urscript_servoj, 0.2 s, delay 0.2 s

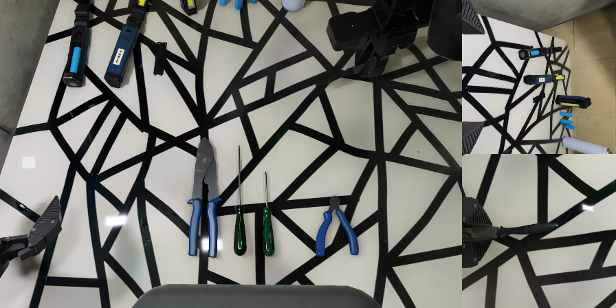R joints -98 -40 127 -78 -25 15 58, 536 -265 57, -1 0 -100, 96 28 -1, 17. L joints 62 9 49 -155 30 36 -31, 270 338 171, 80 -22 -56, -27 -96 -1, 108. Camera 145 2 846, 25 1 -97, 0 -100 -1
servoj([-1.7130, -0.6984, 2.2158, -1.3566, -0.4356, 0.2609, 1.0200]) # right
rq_move(215) # right
servoj([1.0747, 0.1571, 0.8511, -2.7095, 0.5190, 0.6334, -0.5488]) # left
rq_move(0) # left

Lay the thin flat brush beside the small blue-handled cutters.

servoj([-1.7328, -0.7217, 2.2248, -1.4241, -0.4103, 0.2669, 1.0050]) # right
rq_move(255) # right
